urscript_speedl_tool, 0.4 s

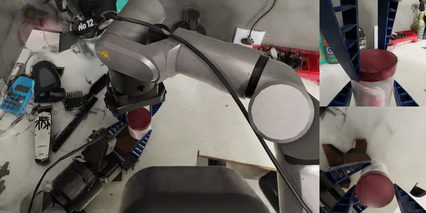R -36 727 385, 0 100 1, 94 0 34, 55. L -38 773 382, 66 0 76, 76 0 -66, 53. Camera 857, 1 87 49, 100 -1 0

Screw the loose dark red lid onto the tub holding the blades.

speedl(in_tool([0.001, -0.001, 0.000, 0.00, 0.00, 0.27]), a=5) # right
rq_move(219) # right
speedl(in_tool([-0.004, 0.000, 0.000, 0.00, 0.00, 0.00]), a=5) # left
rq_move(226) # left
